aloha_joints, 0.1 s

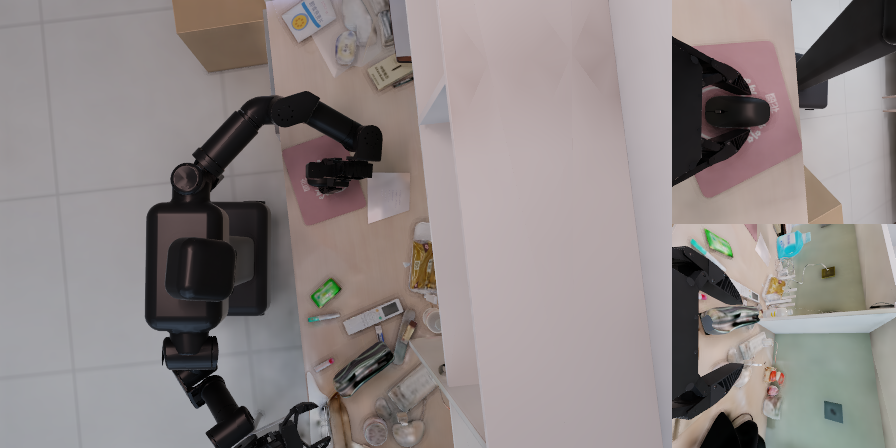R joints 7 -11 -58 -138 -3 55 78, 367 -448 208, 90 36 -24, 37 -93 -3, 94. L joints 86 133 63 -74 10 -68 -81, 337 277 26, -44 0 -90, 0 100 0, 62. Camera 415 65 2001, -2 3 -100, 100 1 -2
[1.503, 2.314, 1.094, -1.291, 0.172, -1.183, -1.420, 0.65, 0.125, -0.193, -1.004, -2.405, -0.059, 0.965, 1.360, 1.00]

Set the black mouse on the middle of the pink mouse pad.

[1.504, 2.315, 1.095, -1.290, 0.170, -1.183, -1.419, 1.00, 0.125, -0.193, -1.004, -2.405, -0.059, 0.965, 1.360, 1.00]
